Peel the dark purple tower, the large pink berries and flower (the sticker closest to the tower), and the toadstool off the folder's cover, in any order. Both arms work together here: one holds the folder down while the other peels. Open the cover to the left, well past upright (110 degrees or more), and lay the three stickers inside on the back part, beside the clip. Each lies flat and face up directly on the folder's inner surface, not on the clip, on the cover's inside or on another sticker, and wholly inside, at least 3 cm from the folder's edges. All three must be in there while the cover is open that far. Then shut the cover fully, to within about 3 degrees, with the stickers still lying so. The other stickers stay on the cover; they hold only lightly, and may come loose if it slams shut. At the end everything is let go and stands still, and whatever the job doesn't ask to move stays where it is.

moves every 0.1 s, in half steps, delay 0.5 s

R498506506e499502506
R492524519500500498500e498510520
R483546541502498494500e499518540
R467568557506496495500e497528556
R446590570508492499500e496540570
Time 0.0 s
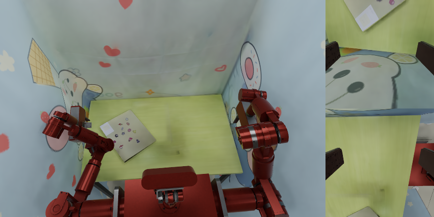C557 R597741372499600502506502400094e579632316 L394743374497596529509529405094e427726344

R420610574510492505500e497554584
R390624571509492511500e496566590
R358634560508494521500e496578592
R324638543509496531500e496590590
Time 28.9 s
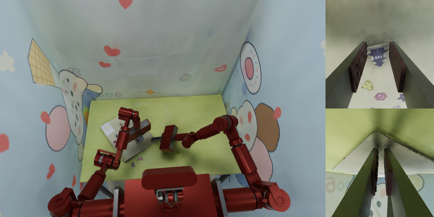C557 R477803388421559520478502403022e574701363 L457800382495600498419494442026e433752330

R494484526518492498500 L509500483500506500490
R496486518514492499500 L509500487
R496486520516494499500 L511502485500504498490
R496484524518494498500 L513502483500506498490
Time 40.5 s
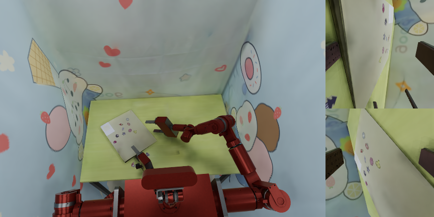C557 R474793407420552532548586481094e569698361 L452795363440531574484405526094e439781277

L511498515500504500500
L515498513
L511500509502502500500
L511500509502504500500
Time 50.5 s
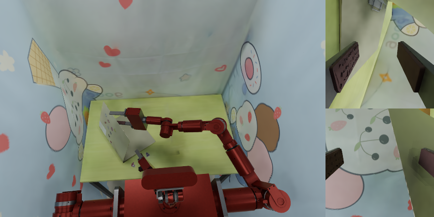C557 R427739391403516516516599498094e561701358 L458788359445527579467406509046e443780268

hold
Re496492498
Re494484496
hold
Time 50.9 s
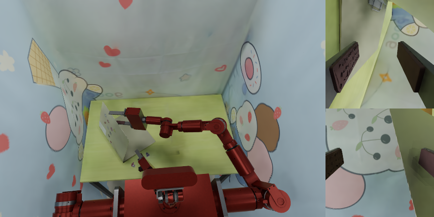C557 R426738391402515516515599497094e561701359 L458788359445527579467406509046e443780268

hold
hold
hold
L500502500502498496500e499500506
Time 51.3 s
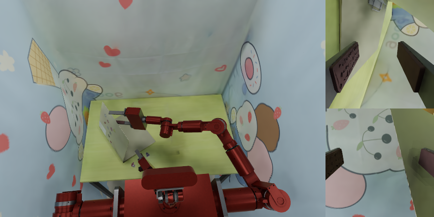C557 R426738391402514516514599498094e561702359 L458788359445527579467406509046e443780268

L500508500507492487500e498500524
L500512500510486475500e496500544
L498514500513482467500e493500560
L496516500515480465500e490498569
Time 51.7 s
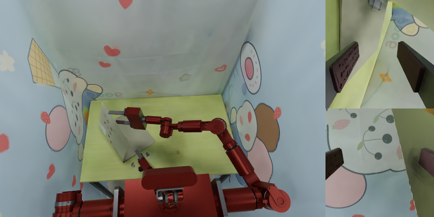C557 R426737391402514516514599498094e561702359 L458788359445527579467406509046e443780269

L492514499517478469500e490494571
L488510497514478475500e493490564
L488506499512482481500e495490554
L490502499509488489500e495492534
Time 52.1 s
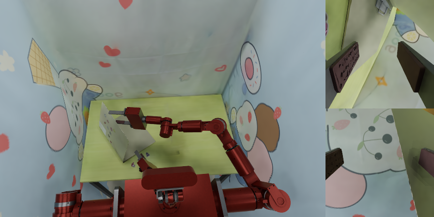C557 R426737391402514516514599498094e561702359 L458790359443531576454411501046e442780274

L496500500504496496500e499496512
hold
hold
hold
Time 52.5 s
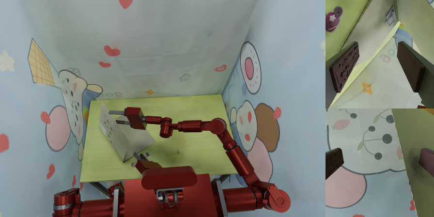C557 R426737391402514516514599498094e561702359 L456793358438536570436426481046e441779287

hold
L496506498499496492500e498500504
L485520489498486472500e490502505
L476532478500474448500e477506508
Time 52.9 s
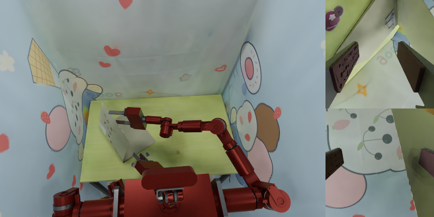C557 R426737391402514516514599498094e561702359 L456793358437536569435427479046e440778290

L474536470500466430500e467510511
L477530466500460424500e461510513
L481516466504458426500e461508513
L486502473506462434500e461508511
L490494479504472450500e469506509
L493494487503484470500e479504506
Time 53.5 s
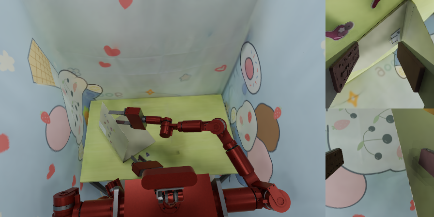C557 R426737391402514516514599498094e561702359 L453798354441553561420448469046e437779292

L497496494501494488500e492502501
hold
hold
hold
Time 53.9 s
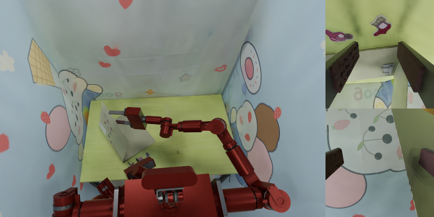C557 R426737391402514516514599498094e561702359 L449801347463579548418496443046e429781294

hold
L498512502e492502501
L494534505e472506504
L494536503e470506503
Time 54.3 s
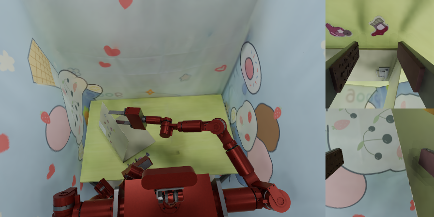C557 R426737391402514516514599498094e561702359 L449800347466581548420501440046e427781294

L496520502e486502503
L498504500
hold
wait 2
L500502500
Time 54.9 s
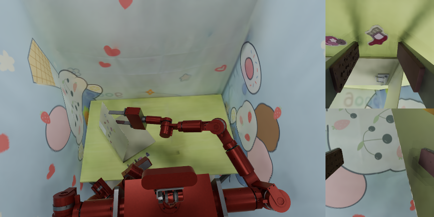C557 R426737391402514516514599498094e561702359 L448806347466581547420501440046e423782295

L500504500
L500506500
hold
L500504500
L500504500
L500504500
L500500500
hold
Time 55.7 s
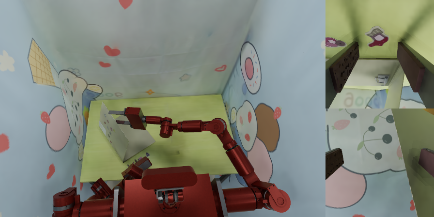C557 R426737391402514516514599498094e561702359 L447806348466581548420501440046e422782295

hold
L500498498
L500496498
hold
L500500500500500500469
L500500500500500500469
L502500500500500500484
L500500500500500500492
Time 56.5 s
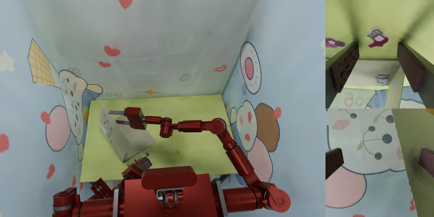C557 R426737391402514516514599498094e561702359 L447806348466581548420501440046e422782294

L500500500500500500492
L500500500500500500492
L500490500
L500478500
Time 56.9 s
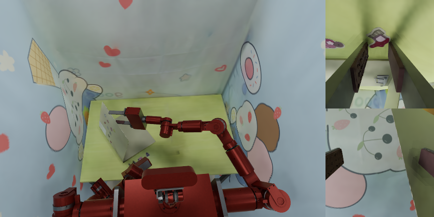C557 R426737391402514516514599498094e561702359 L447806347465581547420501440024e422782295

L500474500
L500474500
L500484500
L500496502
L500500500
hold
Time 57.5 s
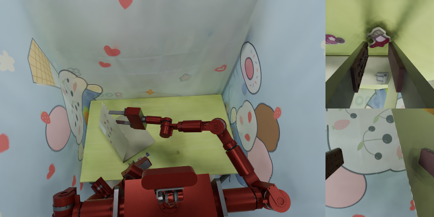C557 R426737391402514516514599498094e561702359 L447804347465581547420500440024e423782296

L505500512502498500490e506498502
L518496546508494499490e520494504
L531492581516492499490e536488507
L538492600520492500490e546484508
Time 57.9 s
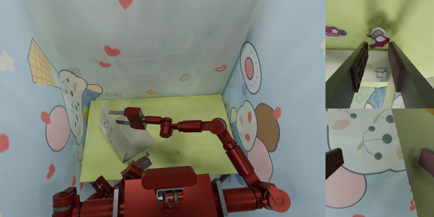C557 R426737391402514516514599498094e561702359 L447801347465581547420501440024e425781298

L538492600520492500490e548482506
L533494581516494501490e542482506
L522496550510498503490e528488502
L508498519e510496501
L502500504
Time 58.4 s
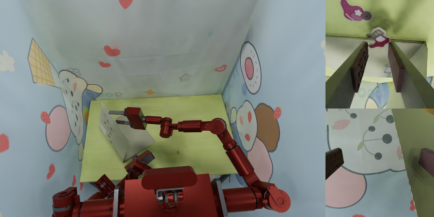C557 R426737391402514516514599498094e561702359 L453800362463576554423507437024e430779299

hold
hold
hold
L498506528498508504490e493498511
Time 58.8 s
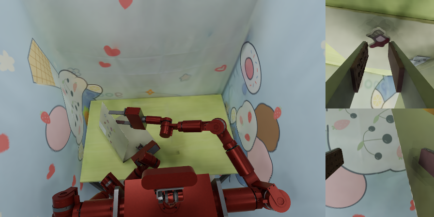C557 R426737391402514516514599498094e561702359 L457799374461571559424511436024e436776300

L490522590495524514490e477490536
L481532631493534517490e467484555
L479524609493526511490e472484546
L488508547498510504490e488492521
L497502510
hold
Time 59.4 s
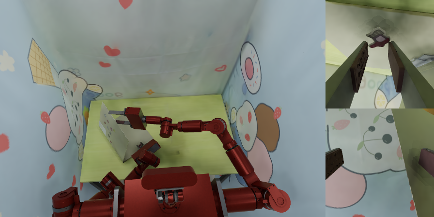C557 R426737391402514516514599498094e561702359 L457801382463570560419507442024e435775303

hold
hold
L500500500500500500514
L500500500500500500514
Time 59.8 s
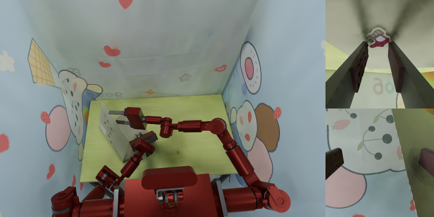C557 R426737391402514516514599498094e561702359 L454804396466570562413501451024e431773309

L500500500500500500506
hold
hold
hold
L500480500500500500509
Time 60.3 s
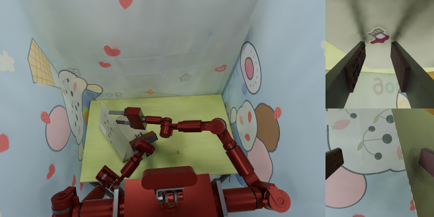C557 R426737391402514516514599498094e561702359 L454804396466570562413501451034e431773309

L500460500500500500509
L500472500
L500492500e493494511
Le493496509
hold
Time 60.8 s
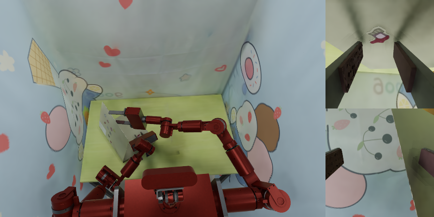C557 R426737391402514516514599498094e561702359 L454804396465570562413500451040e431773309

hold
hold
L508502471500498500500e507506489
L525504414502492500500e519518461
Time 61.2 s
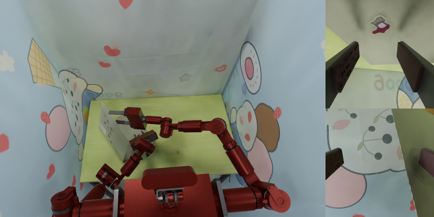C557 R426737391402514516514599498094e561702359 L455800396466571562412501452046e431772311

L526504404504490500500e522518456
L514502451e512510477
L503502490
hold
hold
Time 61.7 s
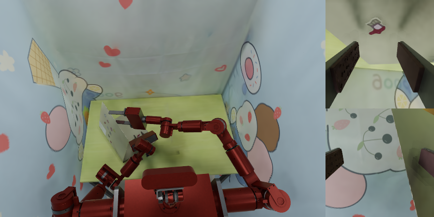C557 R426737391402514516514599498094e561702359 L456800388464570562414501449046e432773309

hold
L501500486496500498500e498500500
L504500452491502493500e490506497
L507500416485506491500e483510493
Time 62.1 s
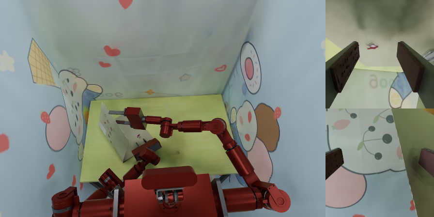C557 R426737391402514516514599498094e561702359 L459800381463569562415502448046e433775305

L505502392481508490500e479514488
L500502400483510493500e481512488
L498502432488508497500e487508493
L498502472494504499500e494502498
L500500496
hold
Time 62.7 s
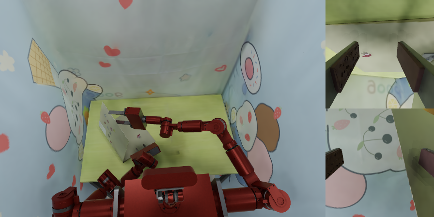C557 R426737391402514516514599498094e561702359 L459800369468576557414502449046e431776304

hold
hold
L498510500500498500500e499504494
L494530498500494500500e493510483
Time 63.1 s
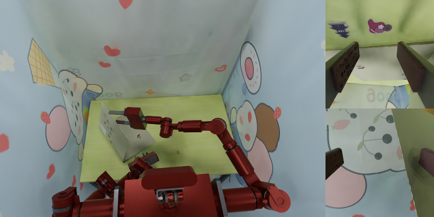C557 R426737391402514516514599498094e561702359 L459800357473581552412500453046e429778302

L494536496500492500500e492510481
L498518498e497506490
L500504500
hold
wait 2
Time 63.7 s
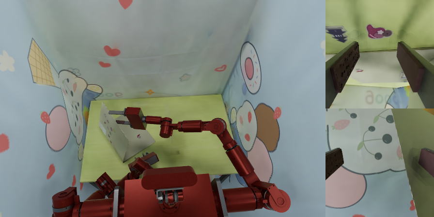C557 R426737391402514516514599498094e561702359 L459804357471581551413501450046e428779301

L500502500
L500504500
L500504500
hold
L500504500e491498511
L500506500e489498513
L498504502
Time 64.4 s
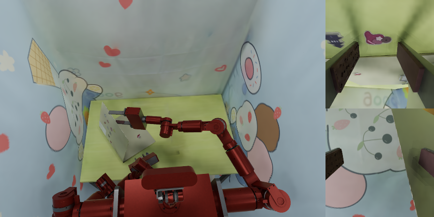C557 R426737391402514516514599498094e561702359 L459805357471581551413501450046e428779300

hold
hold
hold
L500498500
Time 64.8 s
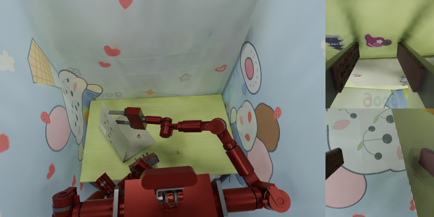C557 R426737391402514516514599498094e561702359 L459806357471581551413501450046e427779300

L500496498
hold
L500500500500500500477
L502500500500500500477
L502500500500500500491
L500500500500500500492
L500500500500500500492
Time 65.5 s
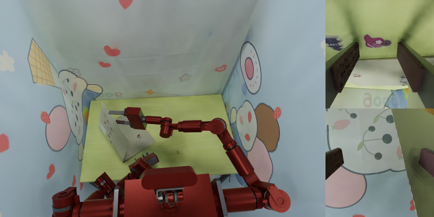C557 R426737391402514516514599498094e561702359 L459806356471581551413501450046e427779301

L500500500500500500492
L500488500
L500478500
L500474500
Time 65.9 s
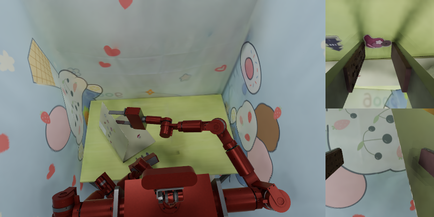C557 R426737391402514516514599498094e561702359 L459806356471581551413501450031e427779301

L500474500
L500484502
L500496500e497496510
hold
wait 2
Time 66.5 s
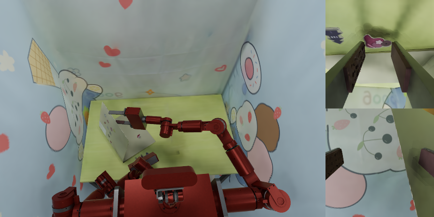C557 R426737391402514516514599498094e561702359 L458802356470581551414500450031e428777303

hold
L503500510e502500500
L507502537504502500490e504498502
L510504567508504501490e506496502
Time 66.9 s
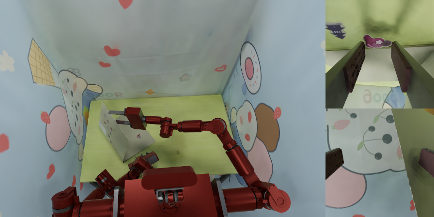C557 R426737391402514516514599498094e561702359 L458801356471581551414500450031e428777305

L513506589508508503490e512496503
L512510599510508505490e514494503
L508512597510508505490e514494503
L505512587508510505490e512494503
L500512566506508504490e508496503
